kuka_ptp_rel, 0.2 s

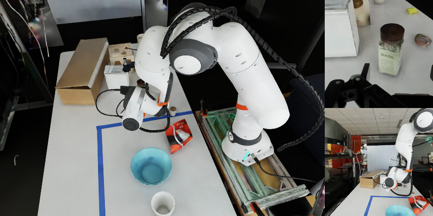R joints -10 36 -18 -127 -89 125 -18, 361 -424 85, -25 -89 -38, -96 28 -2, 88. Camera 453 439 919, -16 -65 -74, -97 24 0

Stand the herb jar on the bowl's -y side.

PTP_REL {A1 -0.02, A2 -0.35, A3 -0.10, A4 -0.32, A5 -0.33, A6 0.37, A7 0.03}
GRIP(87.8)
